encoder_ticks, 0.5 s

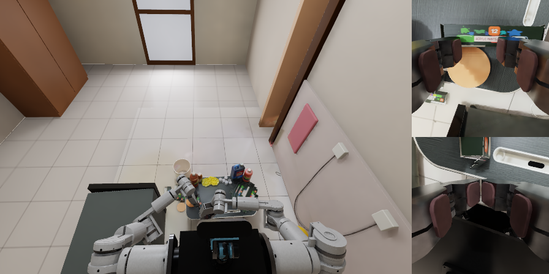R joints 142 -97 -2 71 58 -71 -115, 355 31 33, -5 20 -98, 22 -95 -20, 15. L joints -112 -95 143 -80 -20 86 21, 493 98 52, 5 -21 -98, -97 -23 0, 67. Camera -86 66 1549, 65 -3 -76, -3 -100 2
3667,942,2030,2860,2709,1245,743,15,771,971,3678,1134,1820,3029,2287,67

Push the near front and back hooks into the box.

3663,937,2025,2844,2709,1256,736,15,771,971,3678,1134,1820,3029,2287,67
